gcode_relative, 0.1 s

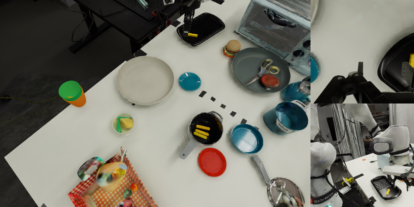R 387 -180 112, 2 -2 -100, -49 87 -2, 63. Camera 699 -755 654, -29 34 -89, 76 65 0

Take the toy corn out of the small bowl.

G91 G1 X0.9 Y-8.7 Z0.2 A-0.2 B0.3 C0.1 S62.5
